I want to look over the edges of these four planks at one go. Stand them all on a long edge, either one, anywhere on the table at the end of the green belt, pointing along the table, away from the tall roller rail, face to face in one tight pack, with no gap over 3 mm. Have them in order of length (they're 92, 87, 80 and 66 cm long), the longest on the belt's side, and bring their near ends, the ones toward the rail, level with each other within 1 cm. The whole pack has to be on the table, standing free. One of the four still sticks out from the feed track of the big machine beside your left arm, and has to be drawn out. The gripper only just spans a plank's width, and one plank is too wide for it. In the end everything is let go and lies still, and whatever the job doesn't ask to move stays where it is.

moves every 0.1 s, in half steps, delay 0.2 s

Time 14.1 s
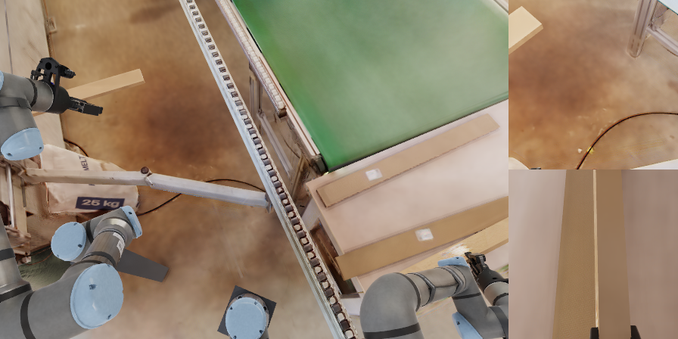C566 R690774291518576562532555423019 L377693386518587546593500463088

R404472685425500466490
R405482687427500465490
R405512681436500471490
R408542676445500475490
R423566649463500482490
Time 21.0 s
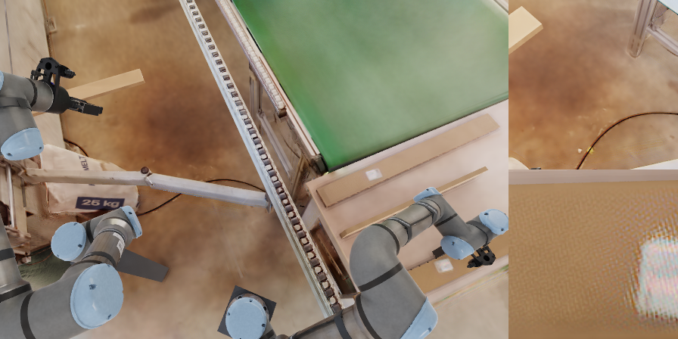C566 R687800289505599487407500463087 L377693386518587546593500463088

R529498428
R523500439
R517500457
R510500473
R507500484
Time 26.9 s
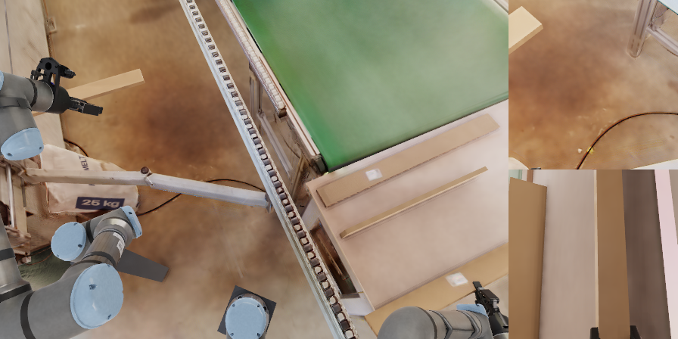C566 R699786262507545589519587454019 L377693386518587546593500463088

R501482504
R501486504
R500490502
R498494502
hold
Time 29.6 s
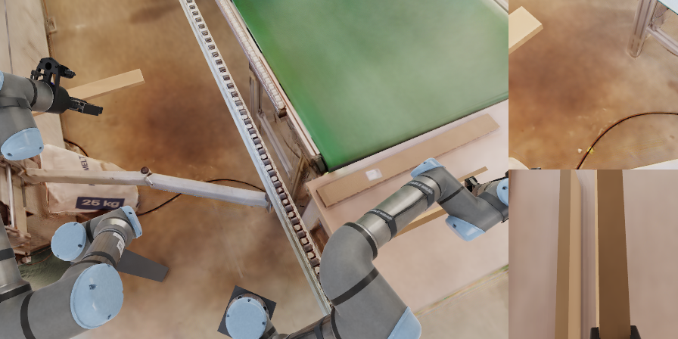C566 R682737333536591523539508408019 L377693386518587546593500463088

R468620632484502493490
R479664591489502496490
R489694552493502497490
R494716526
R496704511
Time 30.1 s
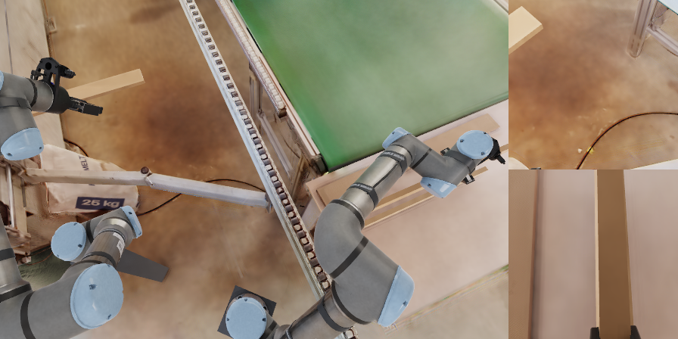C566 R677750354540591514539497408019 L377693386518587546593500463088

R499686504
R500646500
R500610498
R500572498
R500546498
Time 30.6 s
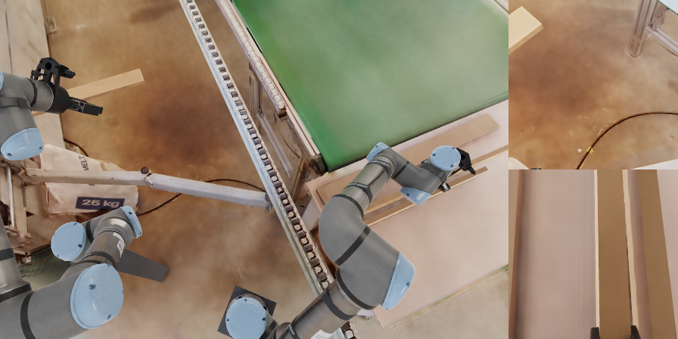C566 R677777356540591513539496408019 L377693386518587546593500463088

R500526498
R502516500
R502510500
R502508500
R502506500
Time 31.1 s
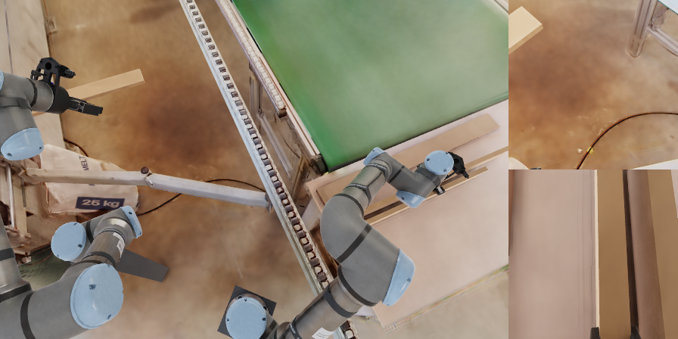C566 R676781356540591513539496408019 L377693386518587546593500463088

hold
hold
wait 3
R498500498500498500514
R498498498500498500507
R498464500500498500507
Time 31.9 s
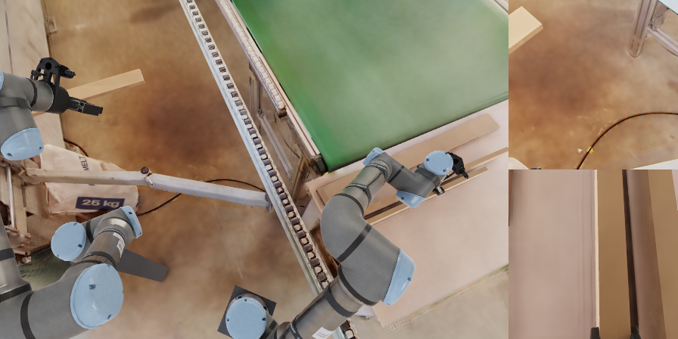C566 R677782356540591513539496408019 L377693386518587546593500463088

R498428500500500500507
R494426548501500504507
R493428596501498506500
R490474646502498510500
R485518680501496512500
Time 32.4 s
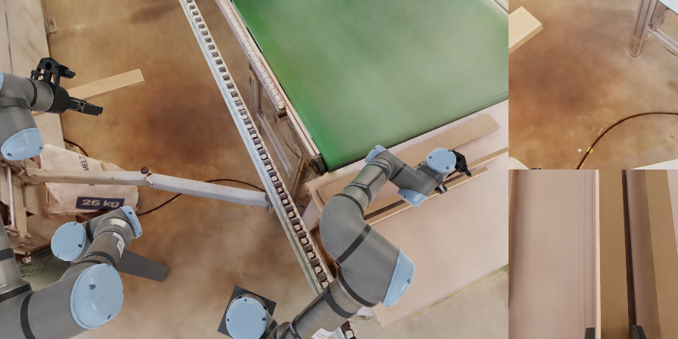C566 R677776358540591513539496408026 L377693386518587546593500463088

R485560688501498514540
R482582686499498515540
R485588643501498512540
R488588601500498508540
R493566559499498506540
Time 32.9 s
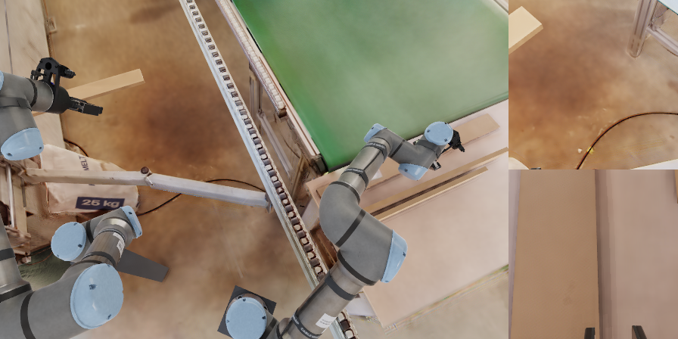C566 R675781385533593514541499409034 L377693386518587546593500463088

R495544532501500504539
R497524515500500502525
R497512507500500500521
R499506504500500500517
R500502502500500500507
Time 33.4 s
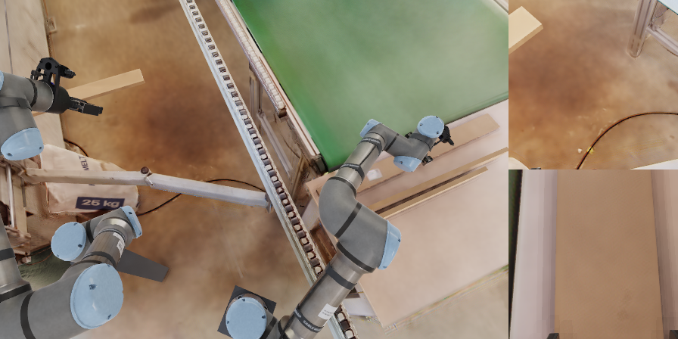C566 R674789392531594514541500409080 L377693386518587546593500463088

hold
hold
hold
hold
R488500494497500507500
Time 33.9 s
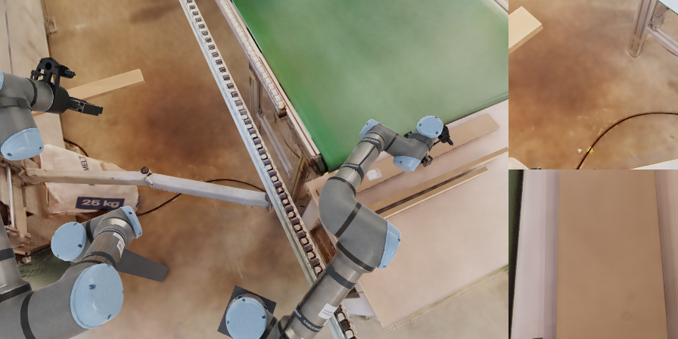C566 R674789392531594514541500409087 L377693386518587546593500463088

R477500489493500514500
R463502482491500523500
R452502478488500527500
R456502477489500525500
R463502480491500523500
R477500487493500516500
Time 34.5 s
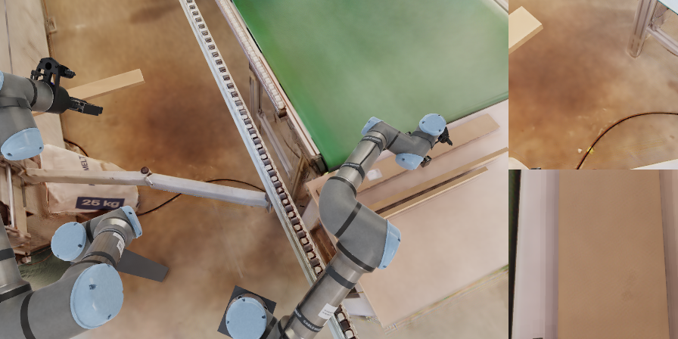C566 R669789390522597510541500409087 L377693386518587546593500463088

R486500491496500509500
R493500495
R497500497
hold
hold
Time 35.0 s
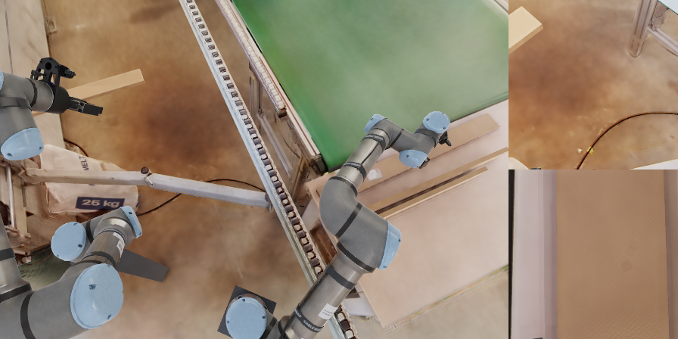C566 R666789389516598507542500409087 L377693386518587546593500463088

hold
R504520499
R509540502
R511558504
R513570505
R512562506
R511552504
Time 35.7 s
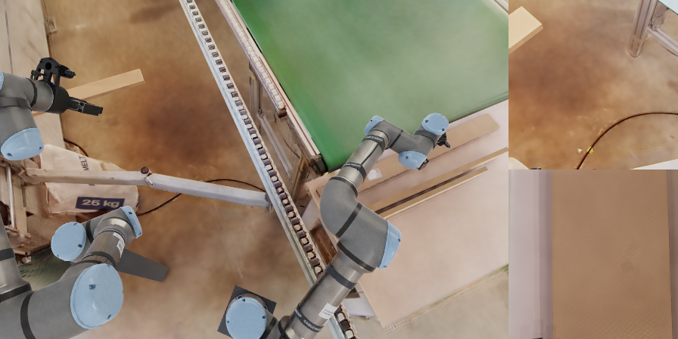C566 R667794389516599507541500409087 L377693386518587546593500463088

R507536503
R504522501
R502510502500500500460
R502502502500500500460
R502498502500500500460
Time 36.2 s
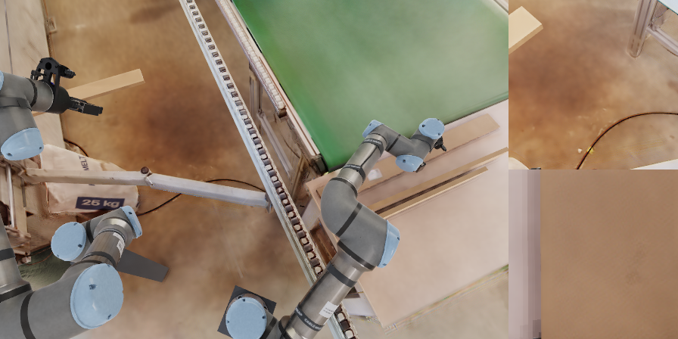C566 R668801389516599507541500409087 L377693386518587546593500463088

R500496500
R500484500500500500460
R500470500500500500460
R500456500500500500460
R500440500
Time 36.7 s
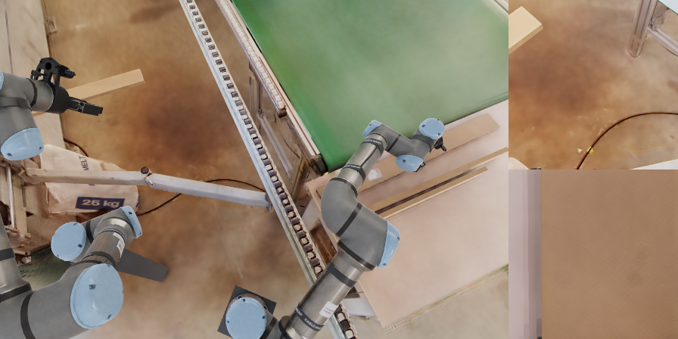C566 R668800389515599507541500409082 L377693386518587546593500463088

R502442502
R503452503
R503466503
R503476503
R503480503
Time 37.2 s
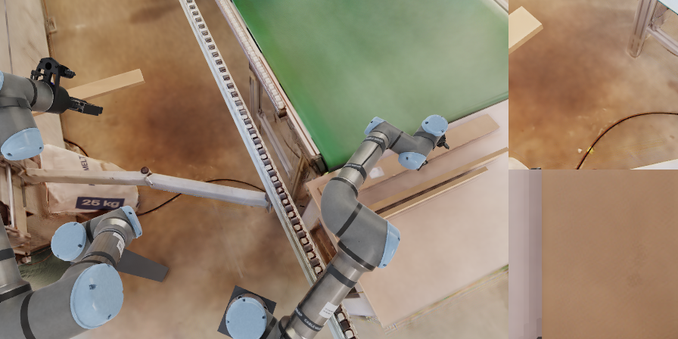C566 R668795389515599506541499409082 L377693386518587546593500463088

R502484502
R502486502
R502490502
R500494500
hold
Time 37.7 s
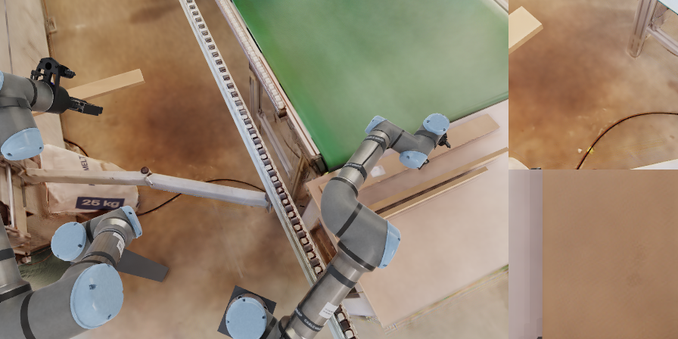C566 R668793389515599507541500409082 L377693386518587546593500463088

hold
R500504498
R500506498
R500506500
R507476484 L474512514497506503500
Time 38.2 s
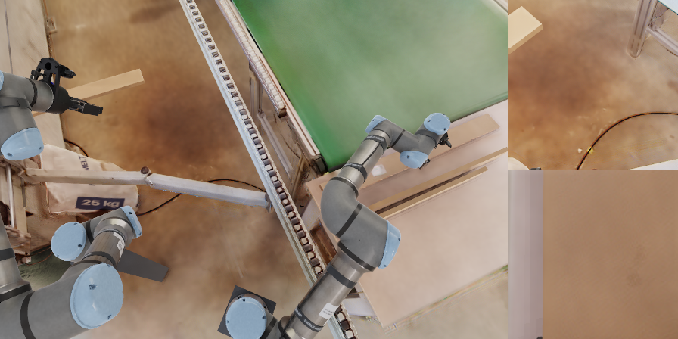C566 R668792389516598507541500409082 L377693386518587546593500463088

R515448468 L451524529495510505500
R528404440 L411544553490518508500
R541364417 L379558572488524511500
R552346394 L353570586485530514500
R560338376 L339578596483532516500
R568344358 L332582599483534516500
R576352344 L326584601482534518500
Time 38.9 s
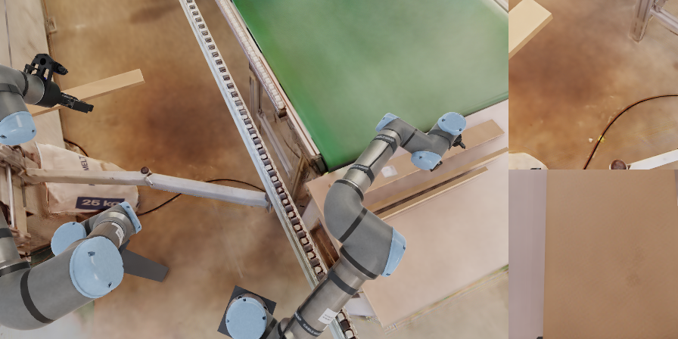C566 R674777378515599506541499409082 L362701396518590539588503453088

R582374328 L324586601482534518500
R586392319502502500490 L324586601482536518500
R592418307 L324586603482536518500
R595438300 L324586603482536518500
R598458298 L322586603481536517500
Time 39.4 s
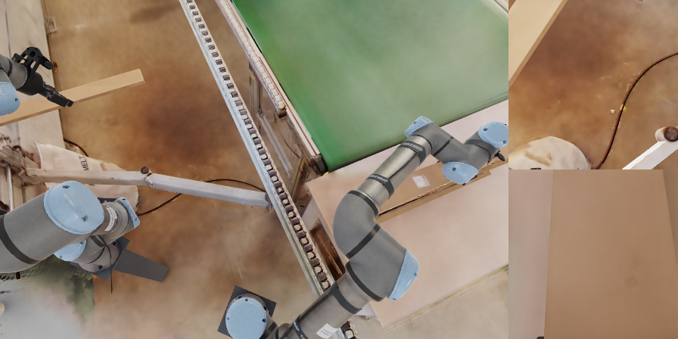C566 R685758353515599507541500409082 L336713411515595527578505438088

R598474296 L322586603481536517500
R597486294 L322586603481534517500
R599490293500502500490 L322586603482534518500
R599494293 L324586603484534518500
R599502293 L324588603484536518500
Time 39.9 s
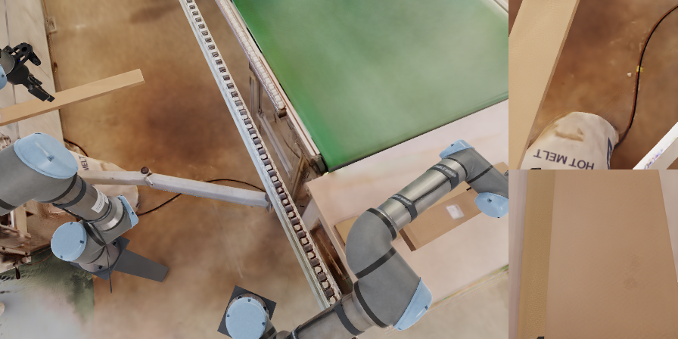C566 R700752323516598507541500409082 L310726426510598515565505424088

R599504293 L331600597482536518500
R599506293 L339614594482536518500
R592540305 L367634575483534516500
R584572319 L396650558483530514500
R562624365 L430636536488524511500
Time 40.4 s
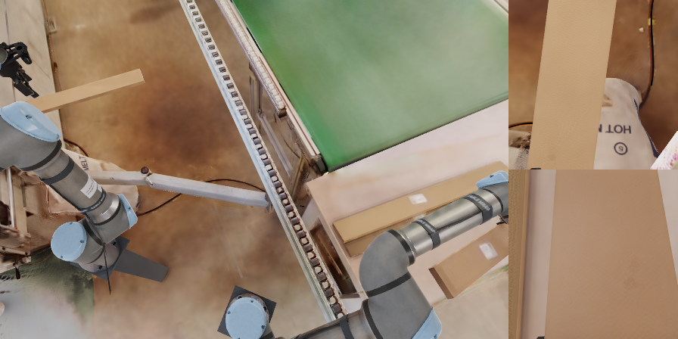C566 R715752292516598507540500408082 L285740441503600505549503413088

R543668406 L458616522490518508500
R525698445 L478578511495512505500
R512720471 L491550504497506503500
R505708487 L497528503
R501692494 L498516502
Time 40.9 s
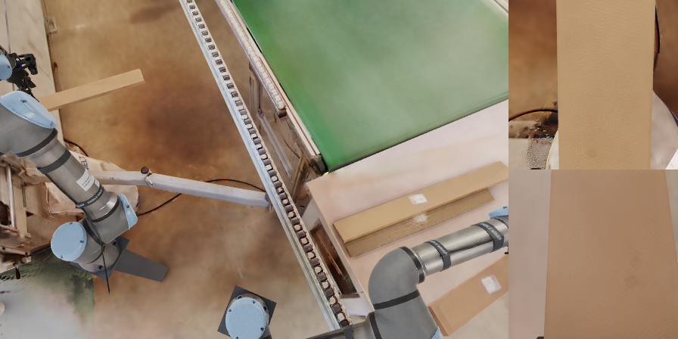C566 R723773276516598507540500408082 L276757446498600500540500408088

R498652498 L500510500
R498616498 L500506500
R498576498 L502504500
R498548500
R498528500
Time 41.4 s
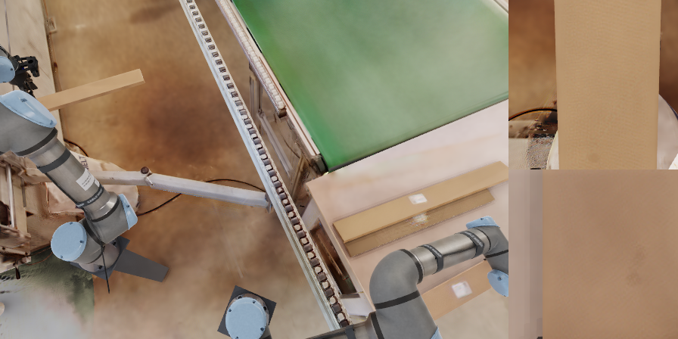C566 R724796275516598507540500408082 L276759446498600499540500408088

R498516500
R498510500
R498504500
hold
hold
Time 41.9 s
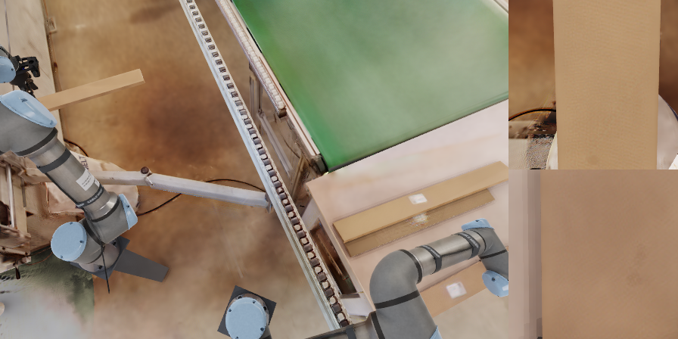C566 R724800275516598507540500408082 L276759446498600499539500408088

R477500491
R455500481
R430500471
R500500500
R500500500500500500490
R525500509
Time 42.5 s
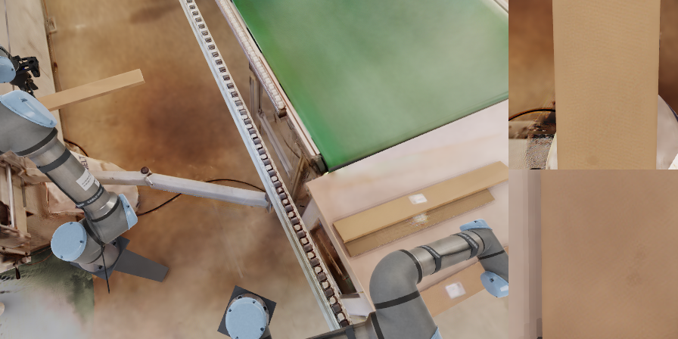C566 R721800274516598507540500408082 L276759446498600499539500408088

R534498513
R527498510
R518498508
R512498506
R505498505
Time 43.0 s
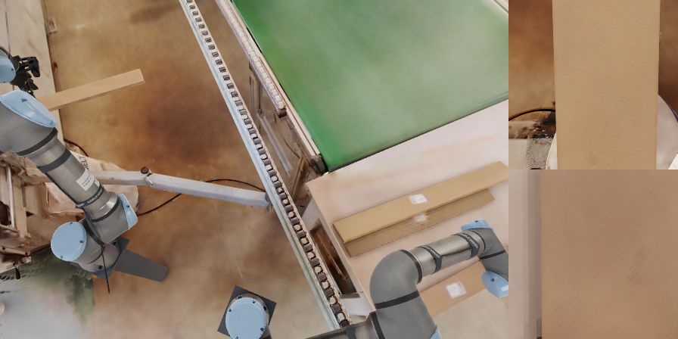C566 R724800275517598507540500408082 L276759446498600499539500408088

R503498503
hold
hold
hold
hold
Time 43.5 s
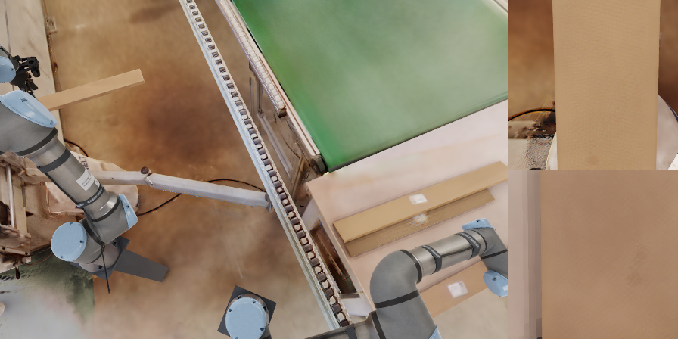C566 R725800275517598507540500408082 L276759446498600499540500408088

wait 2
R491486496
R482474492498502500490
R462474484
R445474475
R436478469
R429484467
R442496472
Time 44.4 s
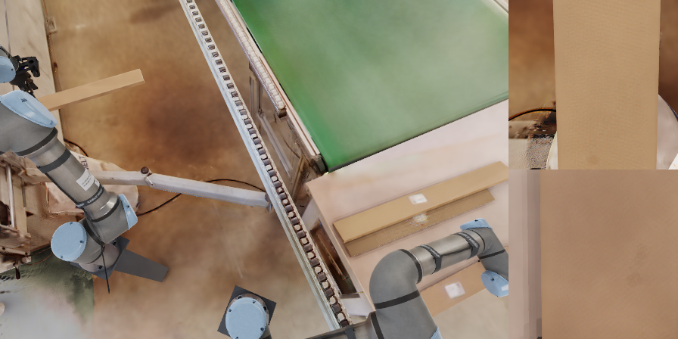C566 R720799274515599506539500408082 L276759446498600499540500408088

R456506477
R474506483
R487502489
R494498493
R498496492
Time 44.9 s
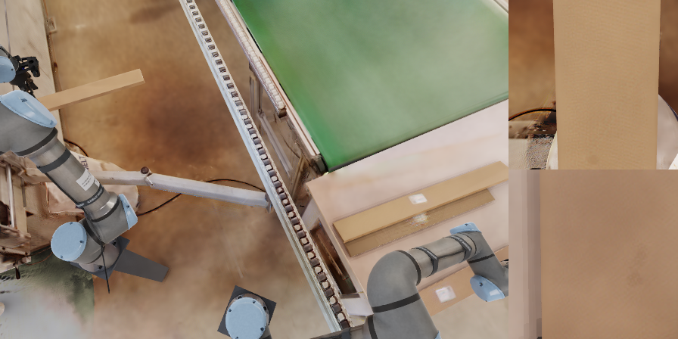C566 R713800271516599506539500408082 L276759446498600499540500408088

R499496494
R499496494
R501496494
R501496496
R501496496
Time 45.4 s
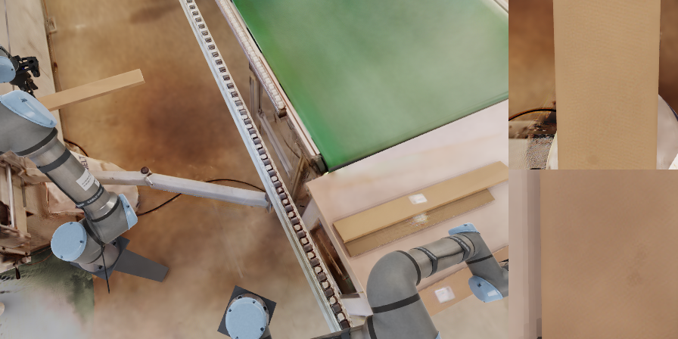C566 R712800270516599506539499408082 L276759446498600499540500408088

R502496498
R502496500
R502496500
R500496502
R500496502
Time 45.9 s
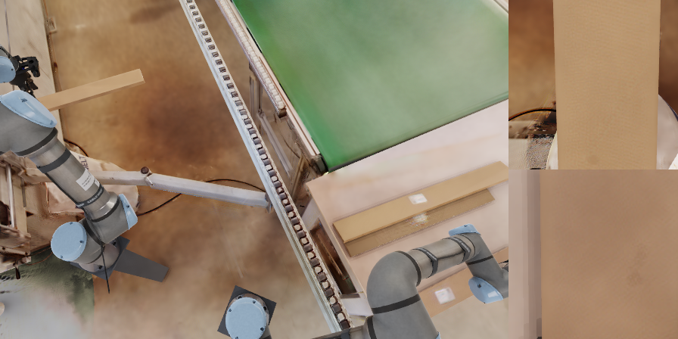C566 R712800270516599506539499408082 L276759446498600499540500408088

R500494502502500500514
R500494502502500500505
R502468502504500501505
R506440499506500501505
R519436492528502504505
R531442485545506508500
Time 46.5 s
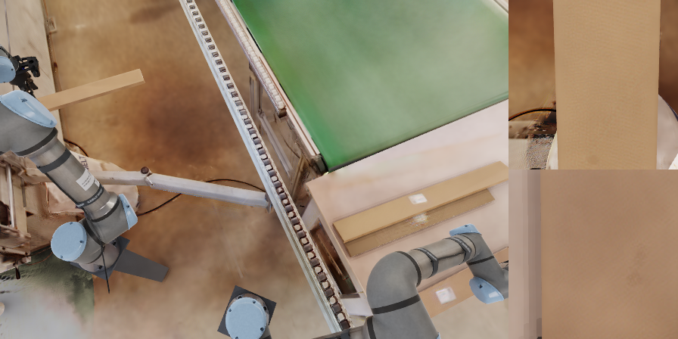C566 R713797270516598507539500408088 L276759446498600499540500408088

R546458477569508513500
R557470471586510518500
R562482466599512521500
R566484465605512521500
R555498469605512521460
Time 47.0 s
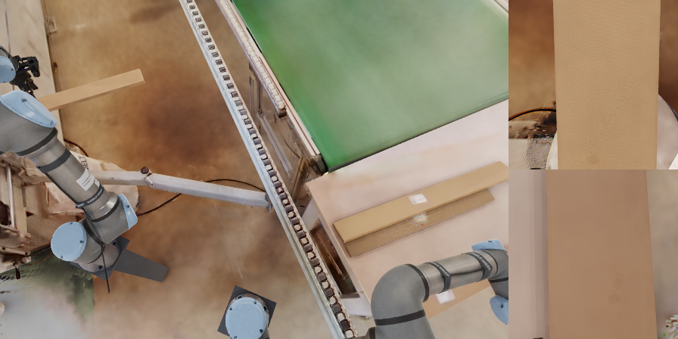C566 R719788268512592537535531411087 L276759446498600499540500408088

R544510478605512521460
R526524486594512518460
R513534495584510518490
R503534497563508515467
R500532500547506510481
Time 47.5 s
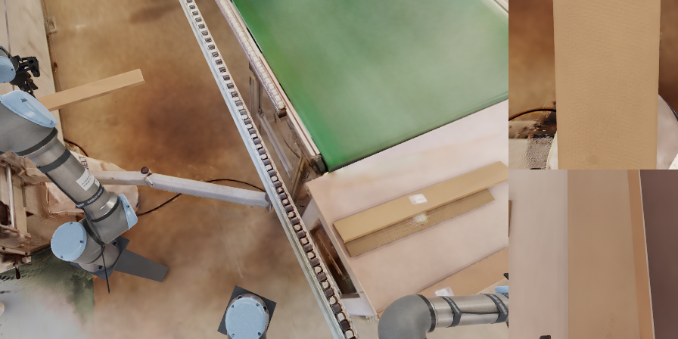C566 R726787265508562578525575438065 L276759446498600499540500408088

R498528500528504508495
R498524500517502504500
R498520500509500504500
R498518500
R496518501
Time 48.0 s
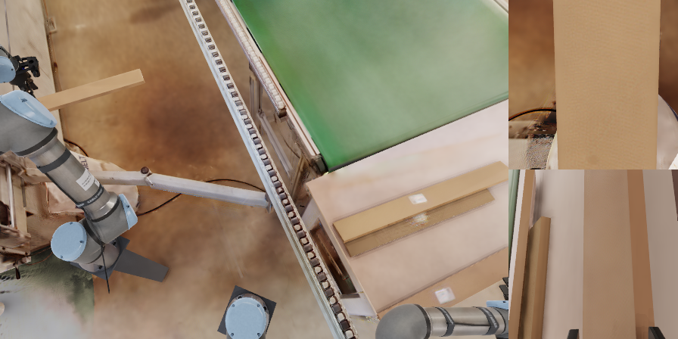C566 R727789265508546589521586454046 L276759446498600499540500408088

R496518501
R496516501
R498512500
R498508500
hold
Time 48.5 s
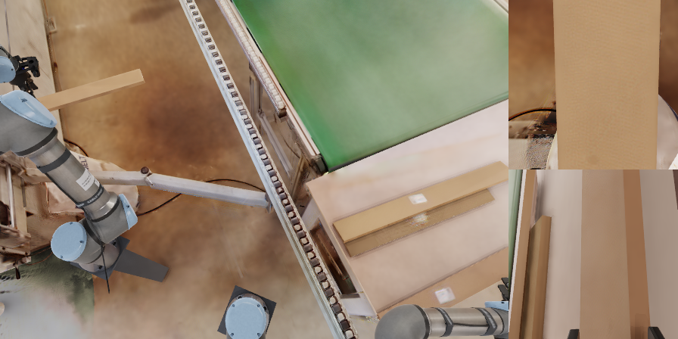C566 R726791265507545589520587455046 L276759446498600499540500408088

hold
hold
hold
hold
R502496500
R496504511
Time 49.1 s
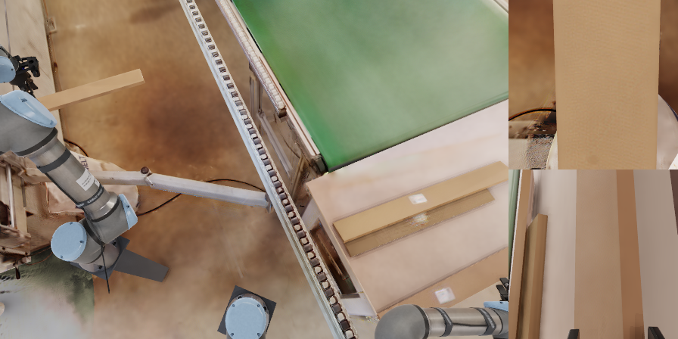C566 R726792265507545589520587455046 L276759446498600499540500408088

R492512520
R487522532
R484528540
R483528541
R484526538
R488518529
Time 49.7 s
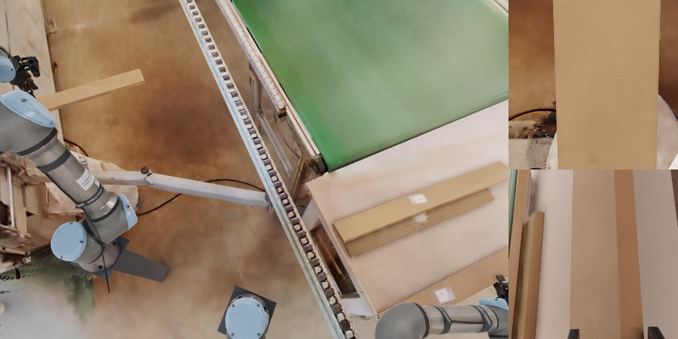C566 R725795268507545589520587455046 L276759446498600499540500408088

R492510520
R493484516
R495458515
R495444513
R495438513
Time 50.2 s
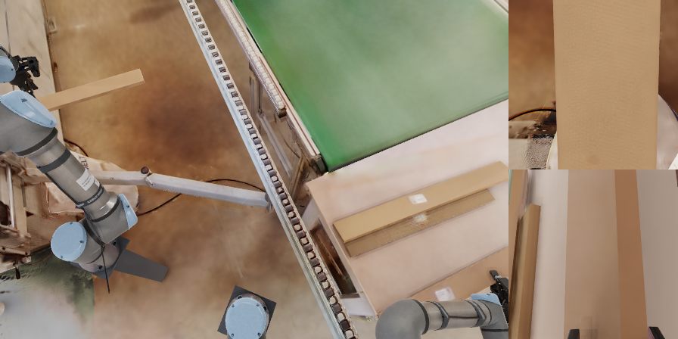C566 R723797272507545589520587455046 L276759446498600499540500408088

R498446509500500500460
R499460506500500500460
R500472502500500500460
R500480502
R500466500500500500462
